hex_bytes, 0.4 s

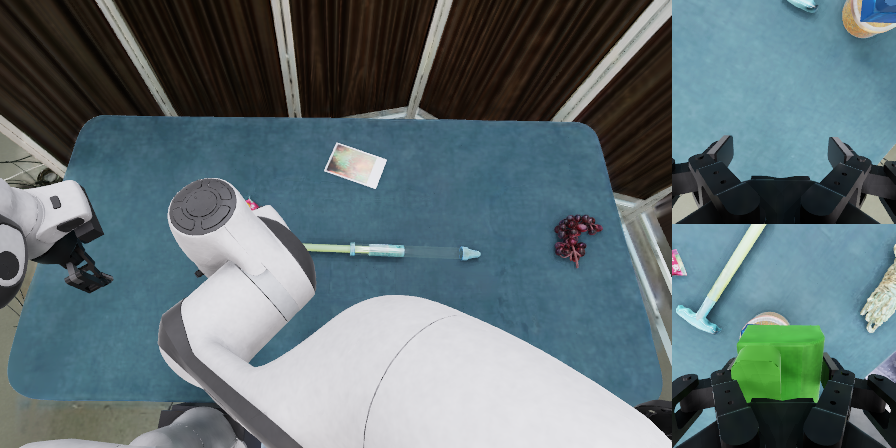R -153 685 149, -7 100 -3, 59 2 -81, 60. L -423 671 188, 3 100 2, 53 0 -85, 85. Camera 864, 1 93 36, 100 -1 0

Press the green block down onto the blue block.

7D07B79427FD7F0839C527F97FB80380480780F016
